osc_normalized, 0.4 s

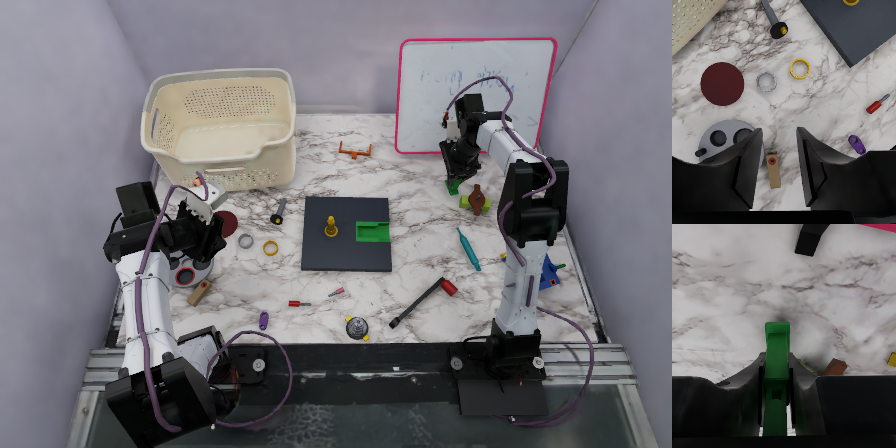R 469 -276 49, 27 2 -96, 19 -98 3, 18. L 235 297 175, 58 -46 -67, -62 -79 1, 35. Camera -168 55 940, 49 -1 -87, -1 -100 1

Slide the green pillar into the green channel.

[-0.095, 0.293, 0.063, 0.002, -0.128, -0.098, 1.00, 0.000, 0.000, 0.000, 0.003, 0.003, 0.002, 0.24]
